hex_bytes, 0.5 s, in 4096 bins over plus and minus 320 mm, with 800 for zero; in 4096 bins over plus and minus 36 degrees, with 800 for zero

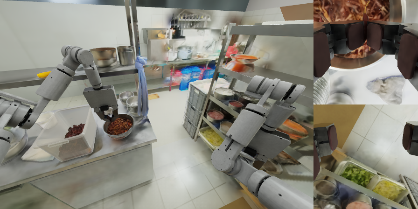R 452 623 304, 1 100 1, -75 0 67, 101. L -336 540 570, -4 99 14, -98 -1 -21, 13. Base. Camera 683, 0 58 82, 100 1 0

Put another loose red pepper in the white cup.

8008008008008008000008468BC55F7785ED549DFA800800800
